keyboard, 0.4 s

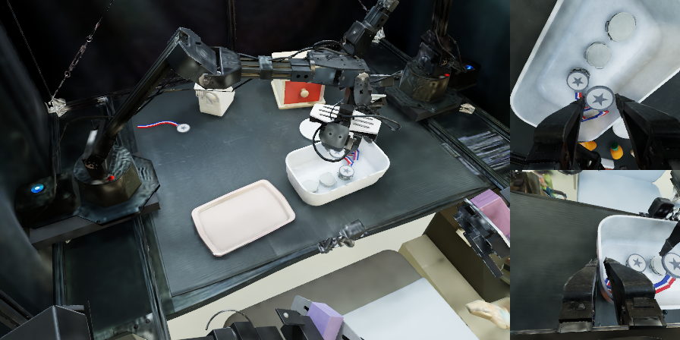R 296 608 671, 27 51 -81, -88 -20 -42, 5. L 200 595 620, -3 100 1, -91 -4 40, 38. Camera 680, 0 73 68, 100 0 0

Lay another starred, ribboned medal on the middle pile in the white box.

R> x4 L> a19 f41 s15 x13
